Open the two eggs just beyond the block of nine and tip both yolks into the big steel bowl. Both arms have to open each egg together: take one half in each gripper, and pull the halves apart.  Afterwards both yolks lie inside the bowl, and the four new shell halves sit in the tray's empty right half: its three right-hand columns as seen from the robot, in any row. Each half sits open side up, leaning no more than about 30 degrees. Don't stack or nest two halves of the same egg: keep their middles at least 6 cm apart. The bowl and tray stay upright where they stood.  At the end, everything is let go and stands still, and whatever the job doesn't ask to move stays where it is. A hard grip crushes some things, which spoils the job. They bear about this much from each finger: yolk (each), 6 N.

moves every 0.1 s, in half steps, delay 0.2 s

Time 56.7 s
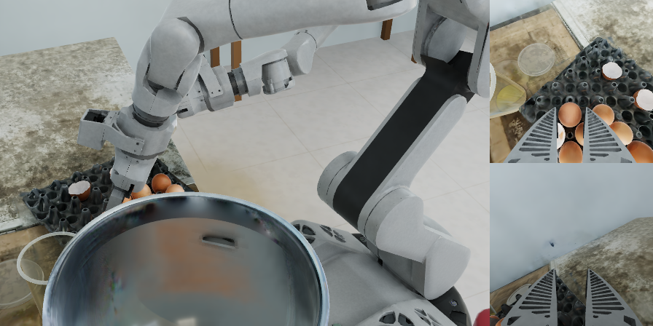C538 R432668508405522480491540591055e563639594 L438683447462592505512499599049e539557439 E500533

hold
L502500497
L501500498500502500495
L502500501500502500495
L500498500500500500495
L500498500500500500495
L501500498500500500495
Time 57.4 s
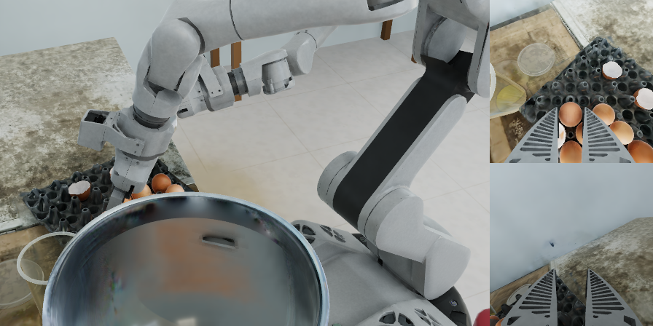C538 R432668508405522480491540591055e563639594 L439683447462592506512499599044e539557439 E500533

L501500498500500500495
L500498500500500500495
L500498500500500500495
L500500500501500498495
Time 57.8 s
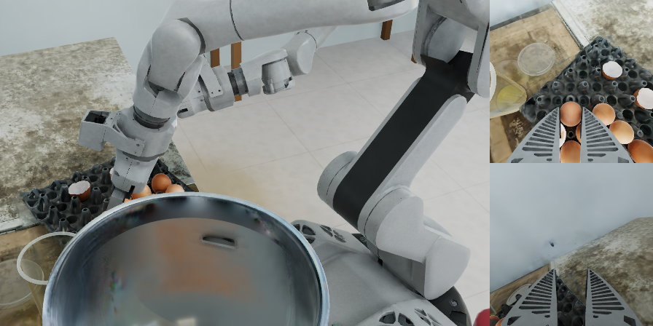C538 R432668508405522480491540591055e563639594 L439683447462592506512499599036e539557439 E500533

L502500501501500498495
L502500501498500499495
L502500501500500500508
hold
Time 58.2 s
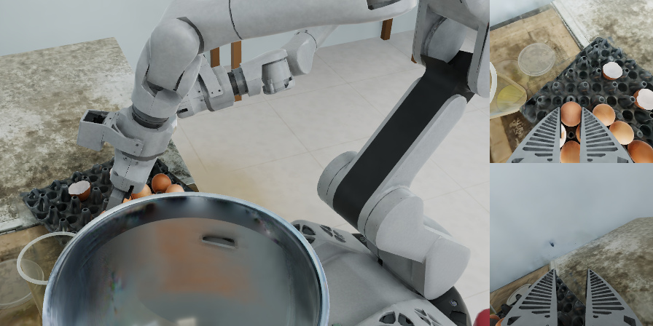C538 R432668508405522480491540591055e563639594 L439683447462592505512499599036e539557439 E500533

hold
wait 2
L492448502503502502500e511474488
L481328507514506507500e536416459
L482228505519510515500e566372443
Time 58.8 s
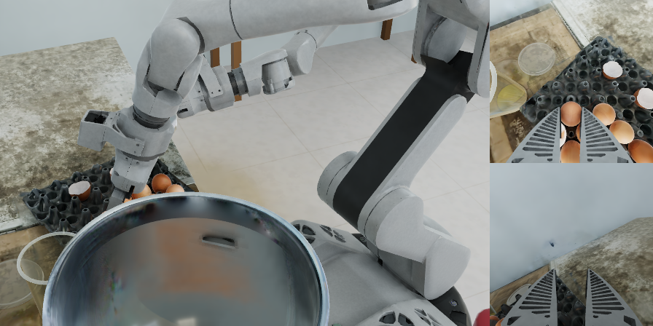C538 R432668508405522480491540591055e563639594 L438679448462592507513497599036e541552437 E500533

L494258491512510515500e567390453
L502382489503504507500e536446478
L503476488
L502502497
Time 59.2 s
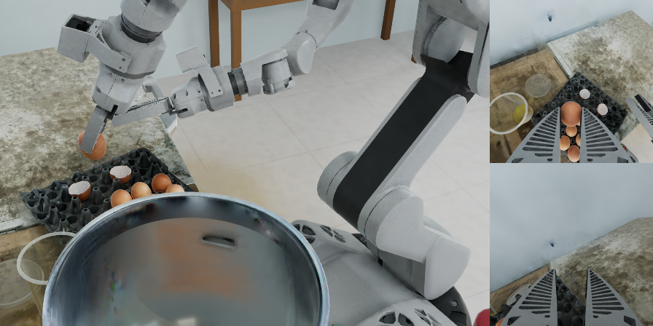C538 R432668508405522481491540591055e563639594 L436638449456588519519489598036e549538430 E500533

hold
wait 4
L502488475496500502500e511492491
L507462409488500507500e532470480
L522426330478496512500e561444469
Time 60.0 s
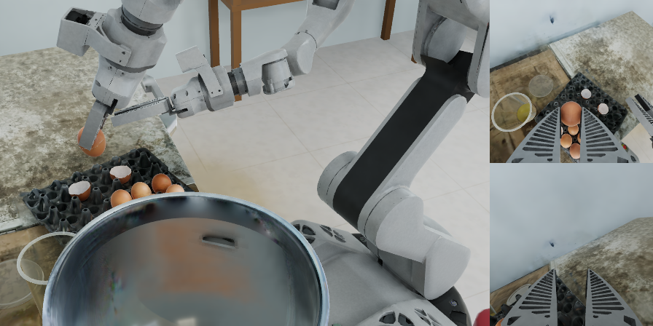C538 R432668508405522481491540591055e563639594 L437637448456588518519490598036e552534429 E500533

L540388277473494516500e587424462
L567364264473496516500e609420462
L591364282477496513500e620428467
L601382325483496511500e617444475
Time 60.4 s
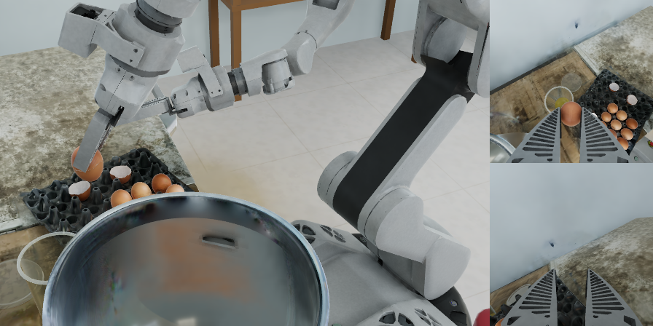C538 R432668508404522481491540591055e563639594 L450618402450586500517511598036e568523423 E500533

L592410376488496507500e598462483
L558442430494498506500e563478491
L523474472e528492497
L503490492
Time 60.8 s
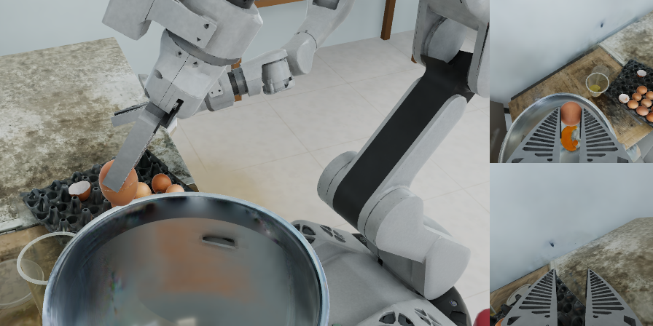C538 R432668508405522481491540591055e563639594 L465604381447585492515518597036e583515419 E500533

hold
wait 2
R498492482499496502500e494502498
R491472434498484506500e478508486
R483442369499470512500e456514469
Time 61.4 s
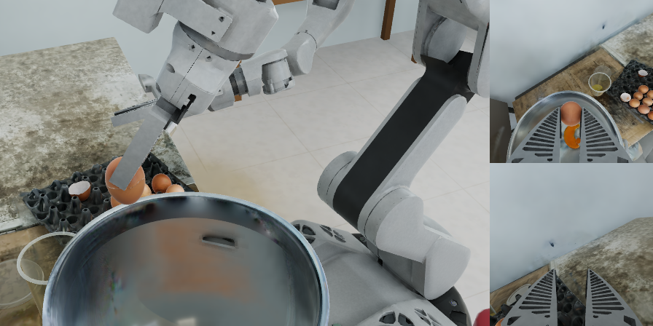C538 R432668507405522480490540591055e561639593 L466603380446584492515518597036e586515419 E500533

R487418314502458518500e437518451
R499390274503448524500e418518436
R516368254506442528500e404512427
R540356248508438532500e393504419
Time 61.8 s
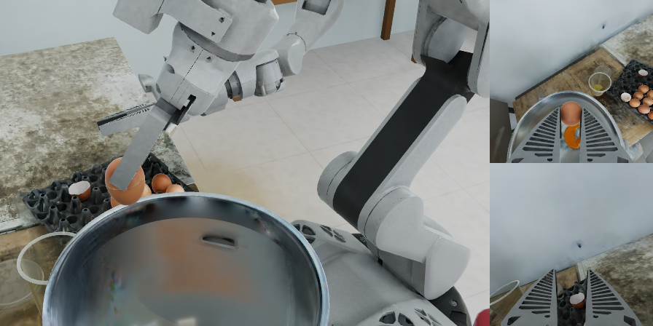C538 R432649466415509449455535582055e548641583 L466603380446584492515518597036e586515419 E500533

R563356259511436534500e388492416
R581366283516436534500e388480416
R592382314518440534500e393470419
R593404348521448530500e401462425
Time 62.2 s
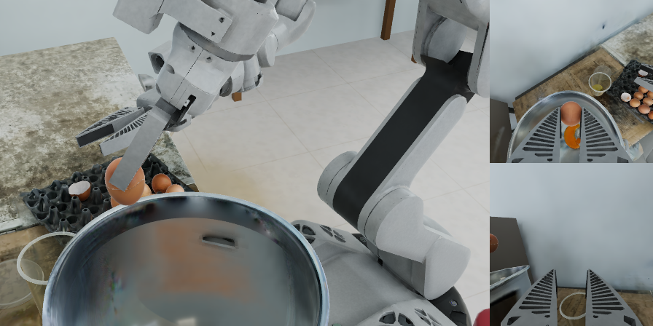C538 R446625423442500419420518557055e531640570 L466603380446584492515518597036e586515419 E500533

R584426383520456528500e413458433
R570444417518464524500e428458445
R550464447515474517500e447466460
R527480470511486509500e469478475
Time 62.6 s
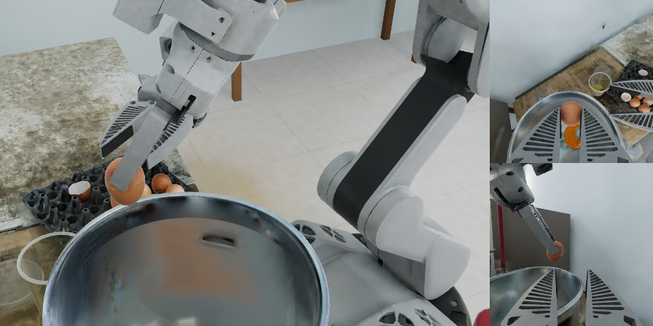C538 R465610398472503404404496528055e515634558 L466603380446584492515518597036e586515419 E500533

R510494488507496504500e486490488
R503502495
R501504498
R500504500
